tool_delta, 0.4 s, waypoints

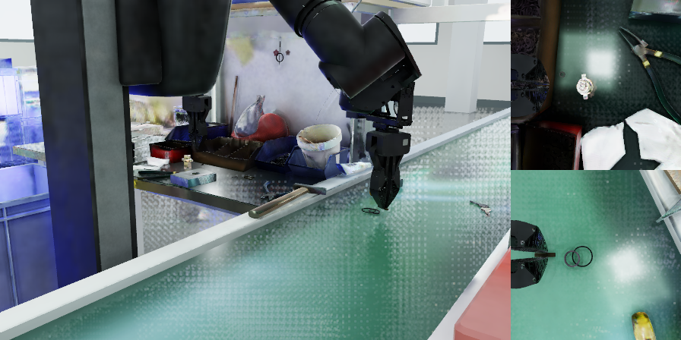R 288 331 1049, 0 100 0, 89 0 47, 5. L -186 301 1577, 0 100 4, -81 -3 58, 0. Camera 364, 0 24 97, 100 0 0

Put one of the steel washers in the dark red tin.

R500500500500500500495 L504482509502503505500
